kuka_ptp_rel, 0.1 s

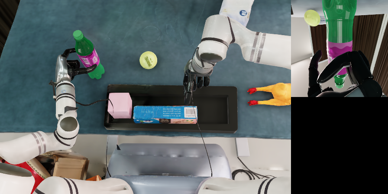R joints 69 -92 53 -86 62 75 -108, 330 -69 104, -58 49 -65, 73 -3 -68, 69, tips -20 82 131, -31 140 143, -31 76 88, -43 83 71, -60 84 59. L joints -17 -104 -36 -85 47 63 -3, 486 275 116, 70 -72 -1, 72 70 0, 88, tips 30 73 134, 47 150 141, 41 79 87, 54 83 72, 65 80 56. Camera -18 -7 835, 43 9 -90, 2 -100 -9

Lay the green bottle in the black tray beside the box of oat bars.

R: PTP_REL {A1 -2.79, A2 1.95, A3 0.51, A4 -0.44, A5 0.58, A6 -0.96, A7 -2.00}
R: GRIP(76.0)
L: GRIP(93.5)
